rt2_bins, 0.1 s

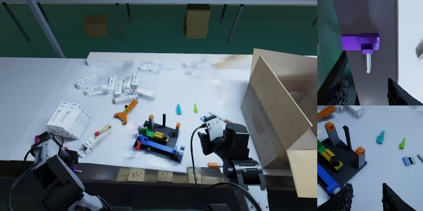R 280 -172 282, 77 30 -57, 41 -91 7, 33. L 189 427 64, 0 1 -100, 99 -15 -1, 43. Camera -53 -8 872, 62 3 -78, 4 -100 -1

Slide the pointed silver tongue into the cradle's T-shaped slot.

0 128 128 128 128 128 128 166 128 128 127 128 127 129 137
